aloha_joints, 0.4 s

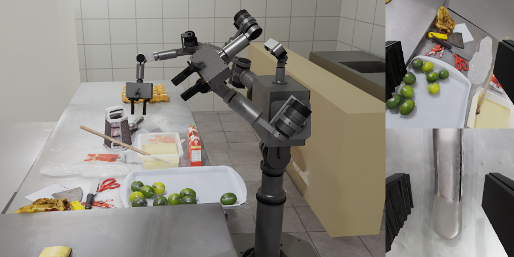R joints 9 37 -28 -38 143 77 -77, 574 -464 57, 8 28 -96, 96 -29 0, 56. L joints -39 93 -115 -95 71 147 18, 409 428 420, 80 1 -60, 30 -87 39, 72. Camera 514 1774 774, -10 -93 -34, -99 11 0
[-0.686, 1.628, -2.003, -1.666, 1.243, 2.562, 0.308, 1.00, 0.149, 0.645, -0.481, -0.667, 2.504, 1.343, -1.343, 0.77]

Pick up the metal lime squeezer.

[-0.691, 1.631, -2.003, -1.660, 1.242, 2.561, 0.304, 1.00, 0.095, 0.607, -0.474, -0.711, 2.522, 1.280, -1.375, 0.77]
